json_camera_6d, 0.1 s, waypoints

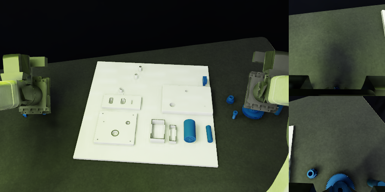R 322 32 884, 16 -1 99, 97 17 -16, 29. L -299 43 894, -1 2 100, 100 -2 1, 31. Camera 717, 0 -66 -75
{"right": {"position": [0.322, 0.032, 0.884], "rotation": [0.164, -0.985, -0.042, 0.973, 0.169, -0.159], "gripper": 0.029}, "left": {"position": [-0.299, 0.043, 0.894], "rotation": [-0.020, -1.000, 0.016, 1.000, -0.020, 0.010], "gripper": 0.031}}

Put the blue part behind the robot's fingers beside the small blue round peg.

{"right": {"position": [0.324, 0.032, 0.891], "rotation": [0.150, -0.986, -0.069, 0.976, 0.158, -0.147], "gripper": 0.000}, "left": {"position": [-0.299, 0.044, 0.894], "rotation": [-0.021, -1.000, 0.014, 1.000, -0.021, 0.015], "gripper": 0.032}}
